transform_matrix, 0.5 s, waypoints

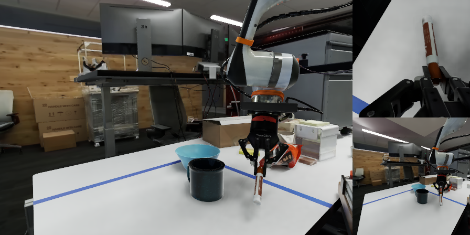R 270 -170 74, -4 48 -87, 99 11 2, 19. Camera 177 389 302, 54 -83 -13, -84 -55 -2
matrix: -0.107 0.994 -0.036 0.270 0.868 0.111 0.484 -0.170 0.485 0.020 -0.874 0.074; gripper: 0.019

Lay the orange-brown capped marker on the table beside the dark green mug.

matrix: -0.070 0.995 -0.066 0.273 0.723 0.096 0.684 -0.182 0.687 0.000 -0.726 0.022; gripper: 0.000
